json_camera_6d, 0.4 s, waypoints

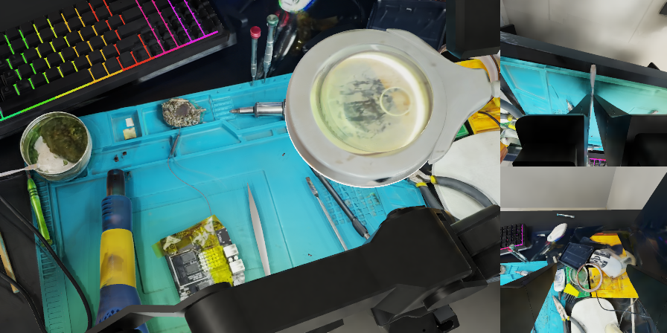R 255 -162 696, -12 -37 92, 99 -14 8, 86. L 121 111 811, -11 7 99, -91 40 -13, 2. Camera 792, 1 -45 -89
{"right": {"position": [0.255, -0.162, 0.696], "rotation": [-0.104, -0.920, -0.379, 0.987, -0.142, 0.076], "gripper": 0.086}, "left": {"position": [0.121, 0.111, 0.811], "rotation": [0.409, 0.913, -0.014, -0.906, 0.404, -0.128], "gripper": 0.002}}

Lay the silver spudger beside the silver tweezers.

{"right": {"position": [0.255, -0.162, 0.696], "rotation": [-0.103, -0.919, -0.380, 0.987, -0.142, 0.075], "gripper": 0.086}, "left": {"position": [0.117, 0.106, 0.797], "rotation": [0.404, 0.915, -0.006, -0.913, 0.403, -0.059], "gripper": 0.000}}
